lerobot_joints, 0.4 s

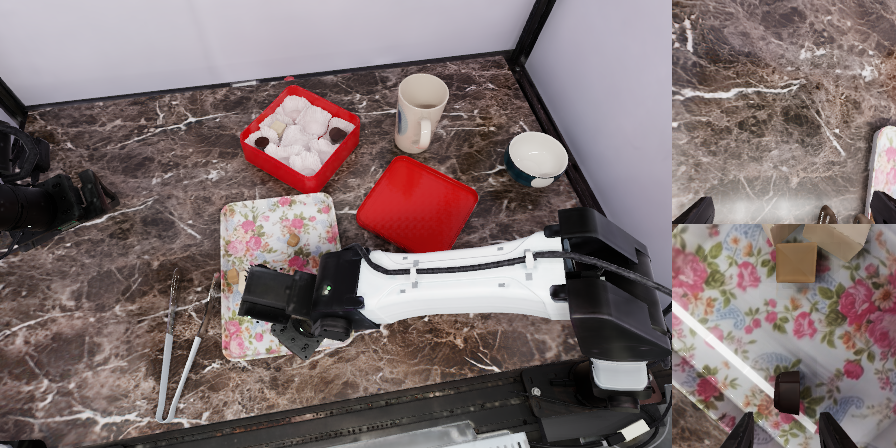R joints 75 119 89 -44 9 27, 162 27 48, 22 21 -95, 69 -72 1, 40. L joints -7 86 65 -41 8 -22, 359 331 141, 44 -21 -88, 14 -95 29, 95. Camera -35 4 716, 48 -8 -88, -16 -99 0
{"right_j1.pos": 75.2, "right_j2.pos": 119.5, "right_j3.pos": 89.1, "right_j4.pos": -44.0, "right_j5.pos": 9.0, "right_j6.pos": 27.3, "right_grip.pos": 42, "left_j1.pos": -7.1, "left_j2.pos": 85.9, "left_j3.pos": 65.1, "left_j4.pos": -41.1, "left_j5.pos": 8.2, "left_j6.pos": -21.5, "left_grip.pos": 100}

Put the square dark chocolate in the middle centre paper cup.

{"right_j1.pos": 74.7, "right_j2.pos": 122.6, "right_j3.pos": 88.7, "right_j4.pos": -40.1, "right_j5.pos": 9.0, "right_j6.pos": 27.3, "right_grip.pos": 43, "left_j1.pos": -7.1, "left_j2.pos": 85.9, "left_j3.pos": 65.1, "left_j4.pos": -41.1, "left_j5.pos": 8.2, "left_j6.pos": -21.5, "left_grip.pos": 100}
